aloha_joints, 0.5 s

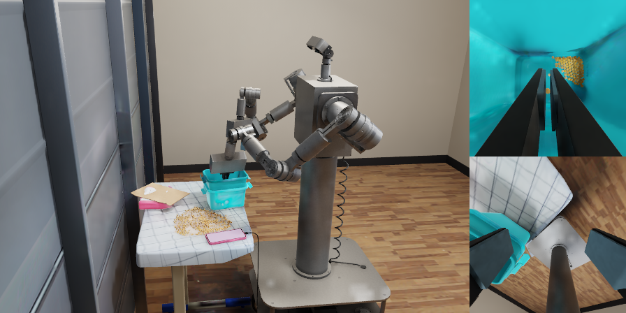R joints 148 -87 44 109 57 -130 -59, 345 -246 204, 8 8 -99, -68 -72 -12, 82. L joints -128 -110 150 -73 -32 79 14, 425 -41 139, 8 -49 -87, -99 -17 0, 4. Camera 553 1716 885, -9 -93 -34, -100 10 0
[-2.242, -1.923, 2.611, -1.274, -0.556, 1.376, 0.240, 0.05, 2.576, -1.526, 0.772, 1.896, 1.001, -2.269, -1.025, 1.00]

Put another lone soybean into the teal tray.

[-2.221, -2.009, 2.654, -0.999, -0.537, 1.173, 0.312, 0.00, 2.577, -1.532, 0.771, 1.892, 1.000, -2.266, -1.023, 1.00]
